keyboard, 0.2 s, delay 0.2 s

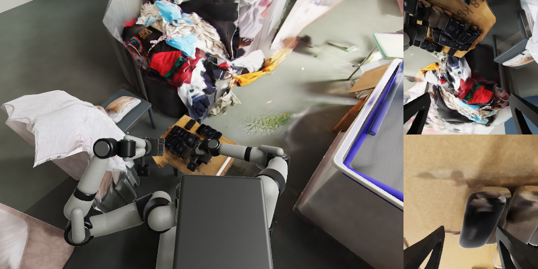R 22 1136 588, 6 100 8, -86 1 52, 59. L -193 816 484, 6 83 56, -100 3 6, 89. Camera 1186, 2 83 55, 100 -2 0

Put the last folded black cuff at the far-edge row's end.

R> d2 r1 w1 l1 x59 L> x1
